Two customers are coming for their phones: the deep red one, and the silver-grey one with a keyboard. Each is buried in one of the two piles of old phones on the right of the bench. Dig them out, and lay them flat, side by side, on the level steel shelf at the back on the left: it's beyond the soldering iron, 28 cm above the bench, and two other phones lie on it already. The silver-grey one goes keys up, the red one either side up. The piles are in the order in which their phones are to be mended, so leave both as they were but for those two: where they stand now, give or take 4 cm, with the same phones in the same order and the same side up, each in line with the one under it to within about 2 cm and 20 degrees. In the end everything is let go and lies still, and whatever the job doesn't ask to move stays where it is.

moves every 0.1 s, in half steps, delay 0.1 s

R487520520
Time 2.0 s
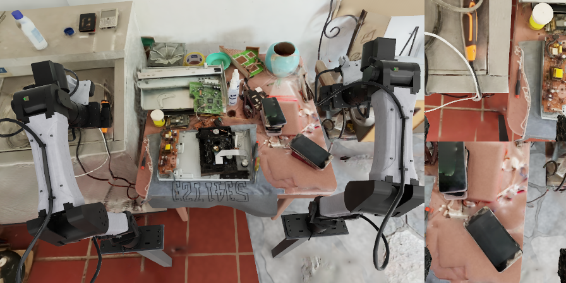C558 R589647374498588548600499506094 L412647361496588547600501508094

R475538537
R452570571498500500500
R440588597496502499500
R434598618492502498500
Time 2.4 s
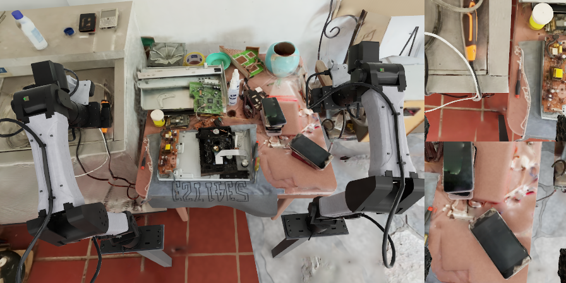C558 R583655378496590544599500510094 L412647361496588547600501508094

R435600624488504499500
R435598624484504498493
R432594621484502498493
R432578619488500497495
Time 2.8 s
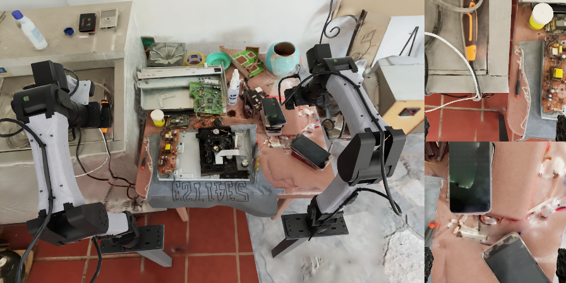C558 R571676395495595530599501514090 L412647361496588547600501508094

R434572612490500498500
R447556590
R456546570
R477522538
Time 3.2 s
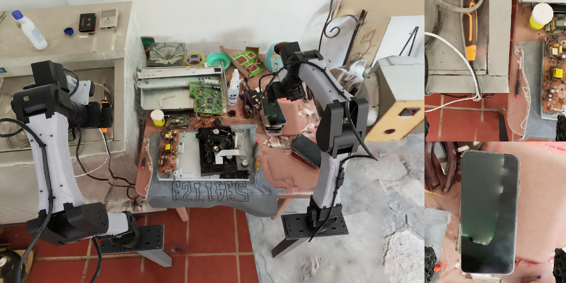C558 R561690412495597523599501517087 L412647361496588547600501508094

R488502524502506499500
R496492516504506499500
R497492512
R499498506
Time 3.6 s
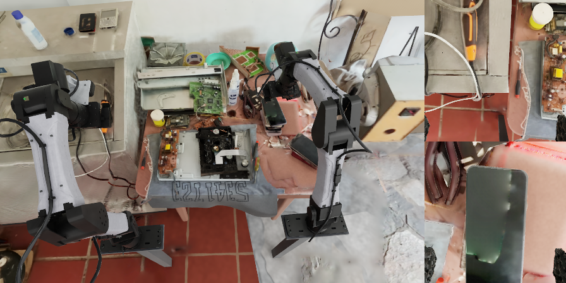C558 R559691415495597523599501516087 L412647361496588547600501508094

R499500506
R497500505
R497500503
hold
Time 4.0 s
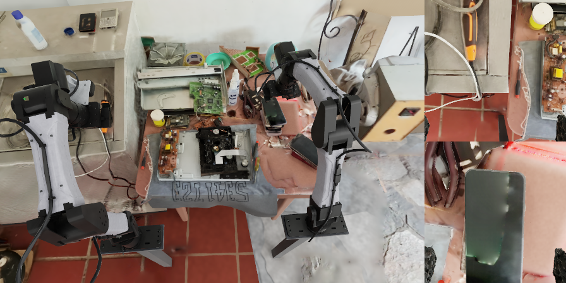C558 R559691415496597524599501514087 L412647361496588547600501508094

hold
hold
hold
R500526490498496500500
R500554484498492500500
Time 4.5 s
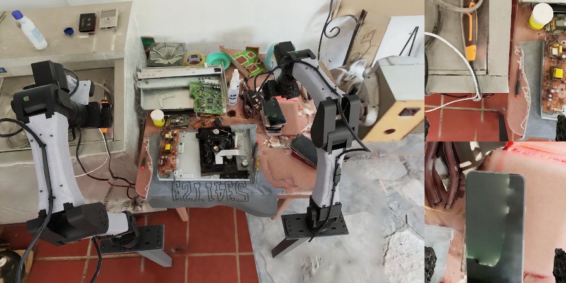C558 R559691416496597524599500514087 L412647361496588547600501508094

R498578481498492500500
R498578483500492500500
R494548501508492502500
R494532509512494503500
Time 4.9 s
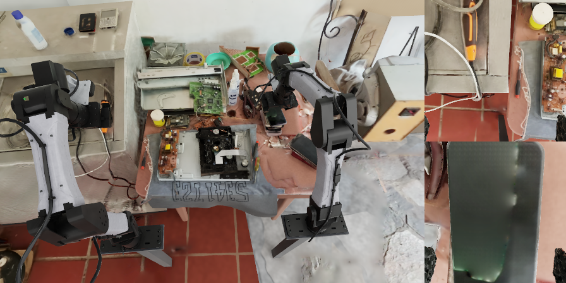C558 R559704412498598518599500514087 L412647361496588547600501508094

R494514509512494503500
R495506503508494502500
R496498501506494501500
R499496498504494501500
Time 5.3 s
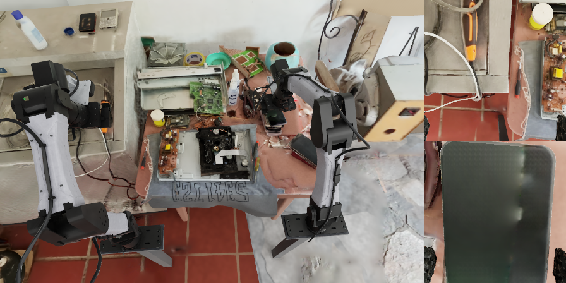C558 R559708413497597522599500514087 L412647361496588547600501508094

R499496494502494500500
R499496494502494500500
R499496494502494500500
R499492496
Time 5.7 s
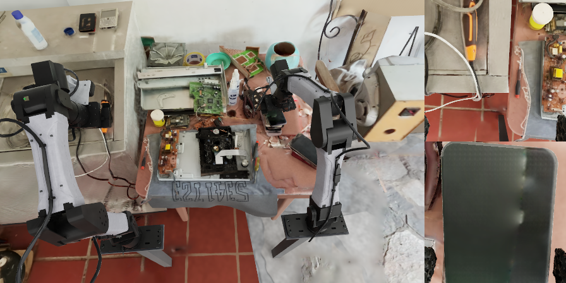C558 R559709413497597522599500515087 L412647361496588547600501508094

R499488498
R498482501
R498482501
R498486501
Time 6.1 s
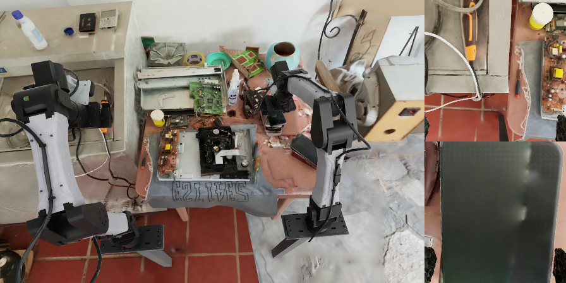C558 R559709413497597522599499517087 L412647361496588547600501508094

R498494500
R500500500
hold
hold
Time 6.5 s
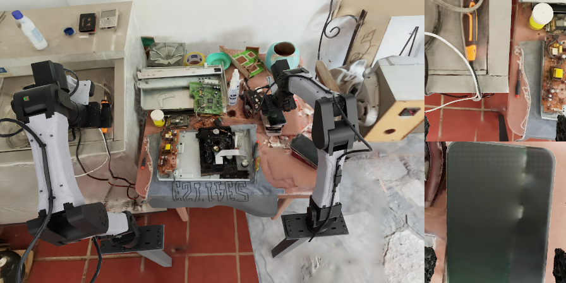C558 R559707413497597524599499517087 L412647361496588547600501508094

R500502500500500502468
R500502500500500502468
R500502500500500502484
R500502500500500502488
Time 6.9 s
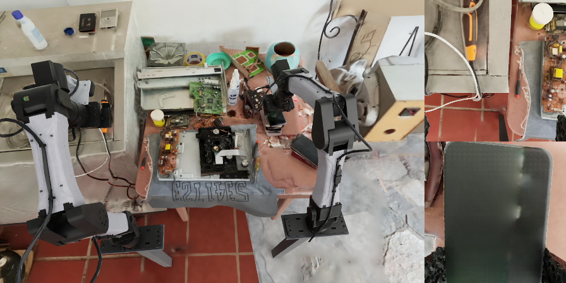C558 R559707413497597524599499517068 L412647361496588547600501508094

R500502500498500501488
R500502500498500501488
R504474499
R508448500
R554434507
R603426517500502500490
R648460517500506498490
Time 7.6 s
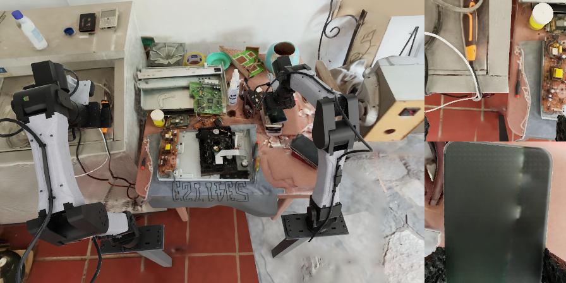C558 R561703414495597524598501518068 L412647361496588547600501508094

R662490512499508498490
R614540505
R564576501496498499490
R518602500496494501490
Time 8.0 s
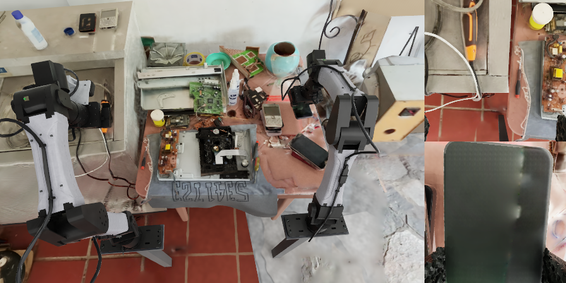C558 R587702417498597525600499510068 L412647361496588547600501508094

R496606507498494501490
R498592518
R500578518
R498554516
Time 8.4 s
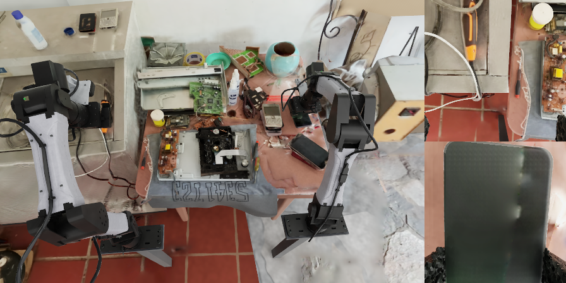C558 R587714415498597523599500512068 L412647361496588547600501508094

R499538514
R499530512
R498530508
R497532503
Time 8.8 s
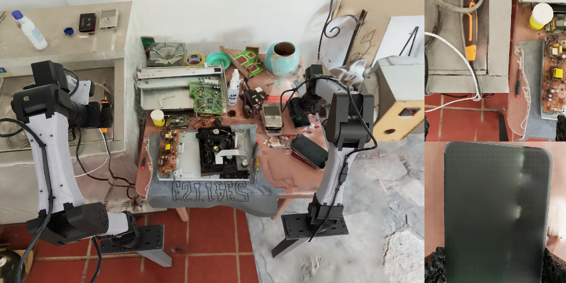C558 R588716416498597525599499512068 L412647361496588547600501508094

R498532501
R498528501
R498514501
hold
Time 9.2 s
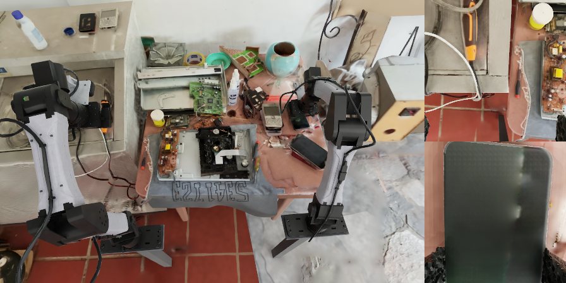C558 R588720416497597523599500512068 L412647361496588547600501508094

hold
hold
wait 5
R500498502502500500516
R500498502502500500516
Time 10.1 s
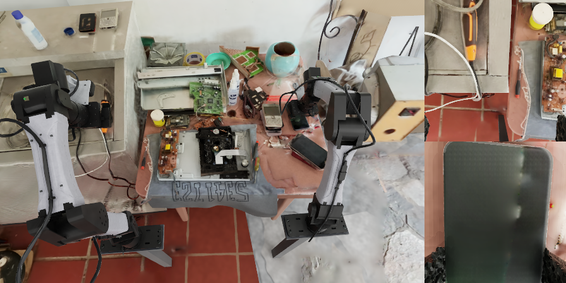C558 R587720416497597523599500512069 L412647361496588547600501508094

R501498502500500500512
hold
hold
R501502496
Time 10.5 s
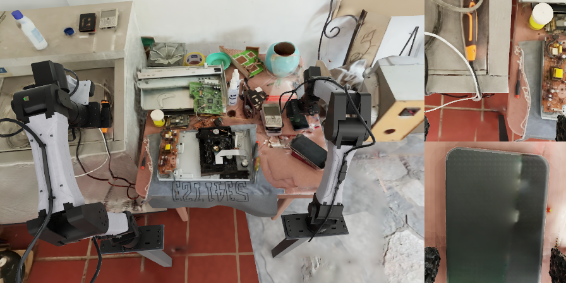C558 R587719417497597524599500512082 L412647361496588547600501508094

R501476494
R501448494
R498400491494504501500
R496364485488508499500
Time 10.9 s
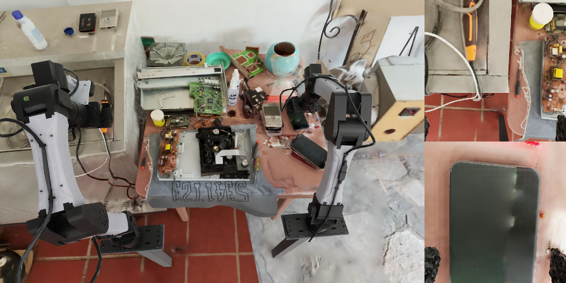C558 R587716419497597526599500513082 L412647361496588547600501508094

R453366474480514499505
R411388460471520499505
R376452441461524499505
R370512432453528497500
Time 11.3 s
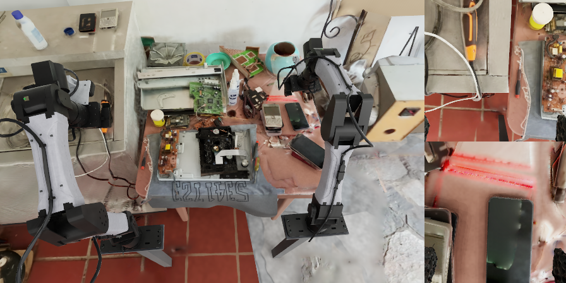C558 R577691425495596529599502512087 L412647361496588547600501508094

R407544432454530493500
R439542444464528489500
R485520459476524488500
R511504470486522488500
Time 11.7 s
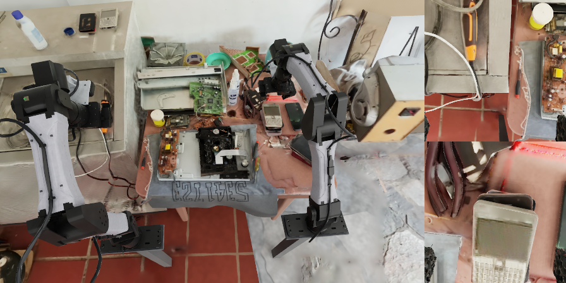C558 R555695419494599514600505507088 L412647361496588547600501508094

R526502477490518489500
R527504480490514489500
R527504480492512490500
R527504480492510490500
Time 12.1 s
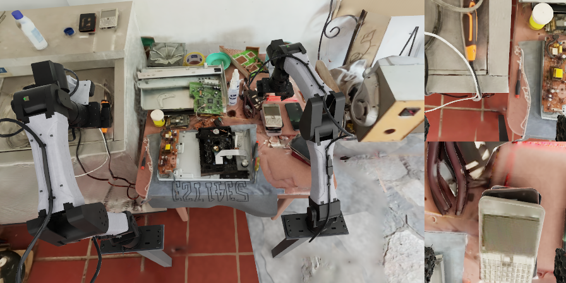C558 R555695418496599512600504503088 L412647361496588547600501508094

R523502483492508492500
R518502486493506494500
R513502491495504497500
R509500498
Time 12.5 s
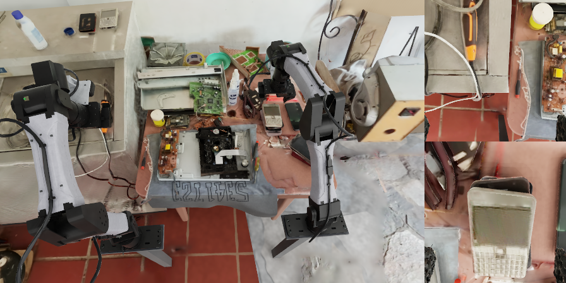C558 R557695416500600509600500500088 L412647361496588547600501508094

hold
hold
R497500503
R497500503
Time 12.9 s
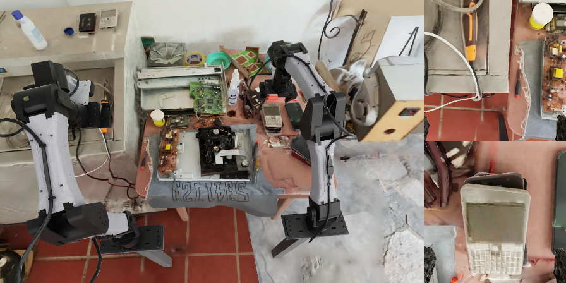C558 R558695416501600508600500499088 L412647361496588547600501508094

R497500503
R497500503
R497500503
R497500503
R497500503
R497500503
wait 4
R499530496489500502500
R498556489479500501500
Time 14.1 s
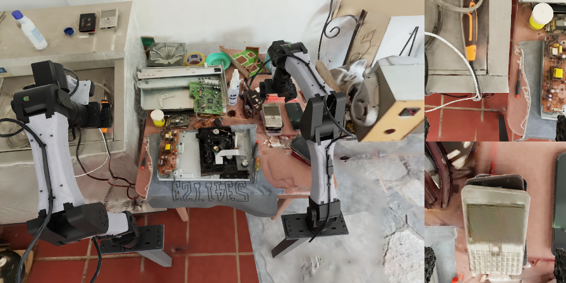C558 R558695416500600508600500499088 L412647361496588547600501508094

R501578486479500501500
R503588480482500500500
R502570482489500502500
R497556495
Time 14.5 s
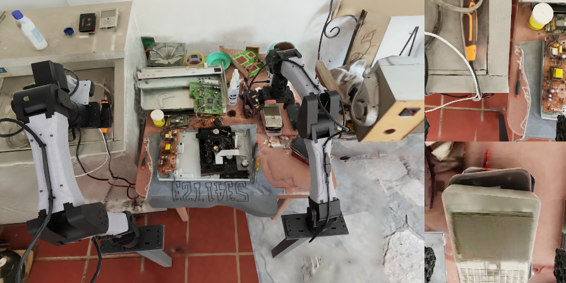C558 R559706414503600498600497498088 L412647361496588547600501508094

R495532505
R494518507503500505500
R495506505503500505500
R496506501
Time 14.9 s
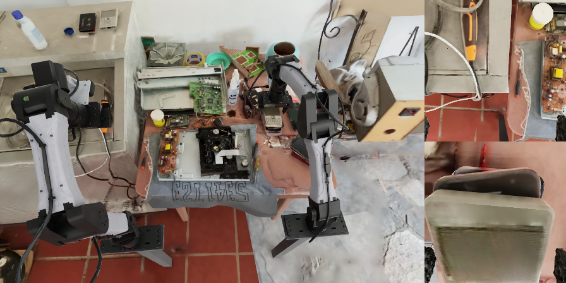C558 R559711414503600498600497498088 L412647361496588547600501508094

R496506501
R496506501
R497506497
R499506496
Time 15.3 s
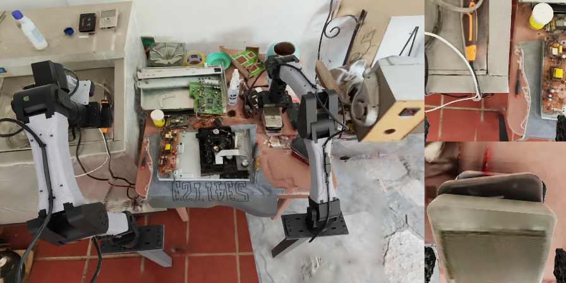C558 R558711414502600499600498498088 L412647361496588547600501508094

hold
R500496500
R500494502
R500494500
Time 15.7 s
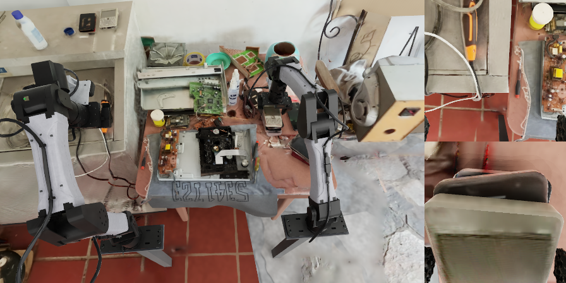C558 R558712414501600498600499498088 L412647361496588547600501508094

R500494500
R500494500502498500469
R500494500502500500469
R500494500502500500484
R496494499502498500488
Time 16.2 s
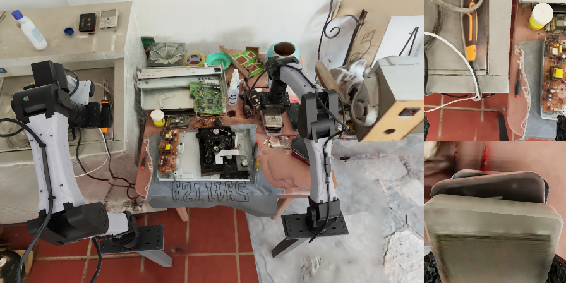C558 R559712414501600498600499498071 L412647361496588547600501508094

R496494499502498500488
R498494500500498500488
R498466500 L526508496
R498438500 L551514492
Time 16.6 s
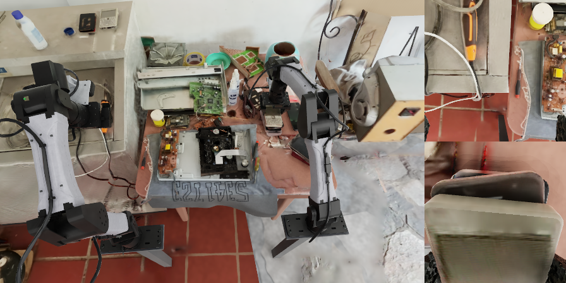C558 R559712414501600498600499498071 L412647361496588547600500508094

R489398479500506500490 L597526482509510498500
R480372456498512500490 L623522476524516495500
R464396403494540499490 L640518474535522492500
R446408368494568499490 L642512483544524488500
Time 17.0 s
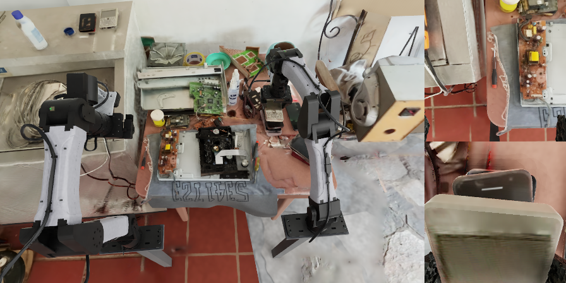C558 R558702414500600500600500495071 L430655355505589545600498494094

R435430351498590500490 L645514496547528485500
R435450369502604500490 L647516503550530481500
R440472389506608501490 L650510510553530478500
R444486400506606499490 L653504512556532472500
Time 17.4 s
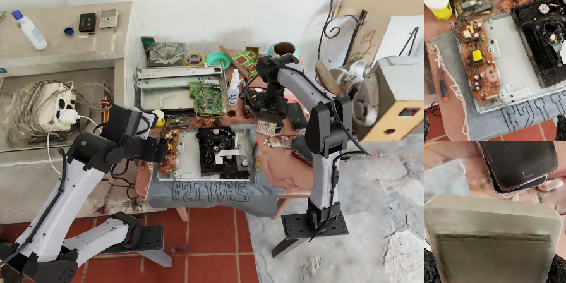C558 R548693390501600496592497461071 L455664348522581554595495468094

R450486418508584500490 L658498520559532469500
R454482433508564502490 L663494523558532465500
R473480467510542502490 L668488530558532463500
R488484489508528502490 L674486536556534462500
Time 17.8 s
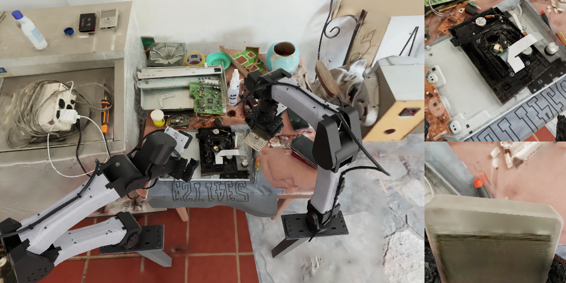C558 R540693375501600496574497432071 L479675344543569559583496444094

R495488503506518499490 L676488545552532463500
R497490503504512499490 L675486549550532465500
R498488501504510499490 L657476558543524465500
R498488500502508499490 L642470561537518466500
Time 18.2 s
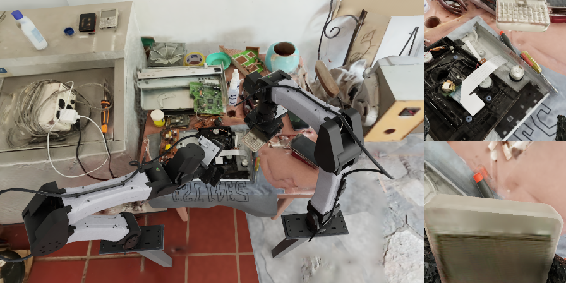C558 R539692374500600497568498427071 L503686349557557558571500430094

R498488500 L613462558530510468500
R500488502 L598450555525508471500
R500490502 L575426541522506470500
R501490502 L555420528519506474500
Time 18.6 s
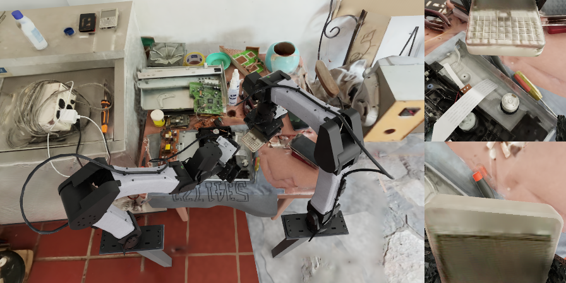C558 R538692374500600497566498425071 L516693356562552559568502427094

R501490502 L535430517516504477500
R504492501 L528442513512504482500
R505496497 L524448512512502484500
R507498496 L524450510512502484500
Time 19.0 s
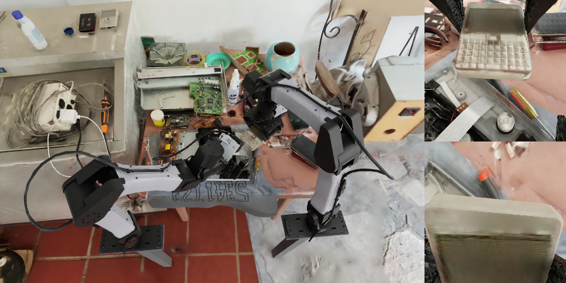C558 R538691375499600499566500425071 L519690357565547560568501426094

R507500496 L520456509510502486500
R505500497 L515468506506502491500
L508484502
L502496500
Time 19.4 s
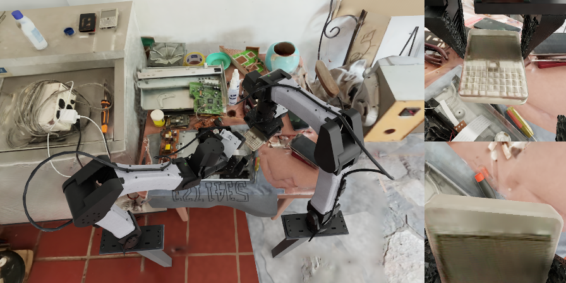C558 R538691375500600498566499425071 L522684359568540562567501426094

L500504498
L499504498
L498504500
L498504500
L498504500
L498504500
L498504500
L498504500
L498504500
L517512516
L535520533
L550522547
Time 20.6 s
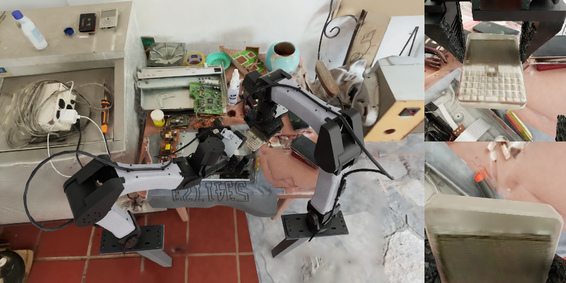C558 R538691374500600498566498425071 L524684360568540561567501426094

L554514550500502498500
L543500545
L534490539505500495500
L519490525505500495500
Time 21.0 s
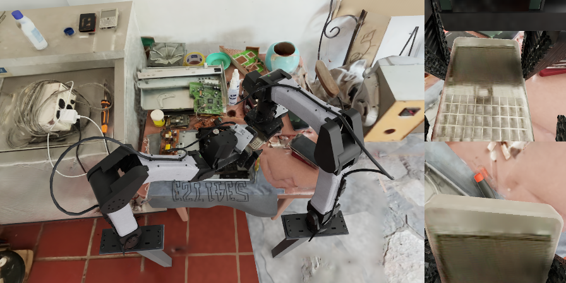C558 R538691374500600498566498425071 L532688366568542560566501425094

L509492514
L502496511
L500498510
L500498510
L500498510
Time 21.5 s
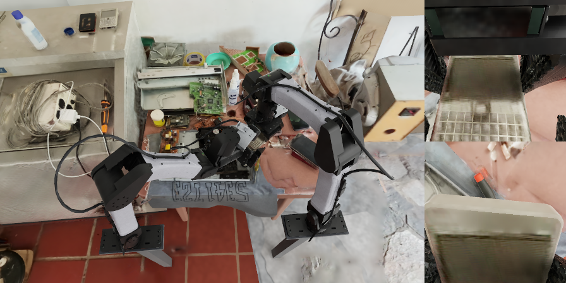C558 R538691374500600498566498425071 L534687367569541560565501424094

L500498508
L499498504
L500498502
hold
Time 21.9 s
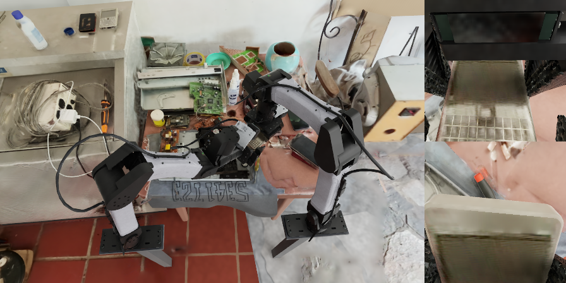C558 R538691374500600498566498425071 L534687368569540561566501425094

L500500500500500500463
L500502500498500500463
L500502500498500500481
L501502496498500500489
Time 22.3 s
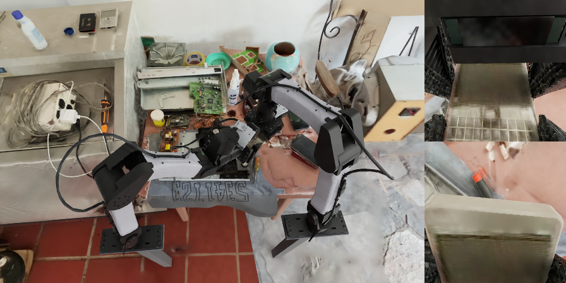C558 R539691374501600498566498425071 L533687368569539561566501425068

L501502496498500500489
L500502498498500500489
R498500501501500502522
R498500501501500502522
R498500501501500502515
